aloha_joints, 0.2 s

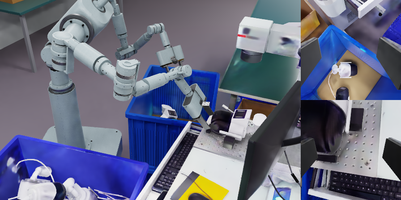R joints 36 53 -2 -89 51 62 77, 659 -324 676, 58 1 -82, -21 -97 -16, 88. L joints -149 -96 134 -120 -8 96 12, 490 78 676, 37 -46 -81, -86 -51 -11, 76. Camera 515 -1621 1666, -9 82 -56, 99 11 0
[-2.596, -1.668, 2.339, -2.086, -0.140, 1.678, 0.216, 0.87, 0.624, 0.921, -0.029, -1.547, 0.897, 1.084, 1.344, 1.00]

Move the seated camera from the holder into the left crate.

[-2.601, -1.669, 2.339, -2.076, -0.144, 1.684, 0.217, 0.86, 0.652, 1.017, 0.014, -1.403, 0.940, 1.095, 1.267, 1.00]
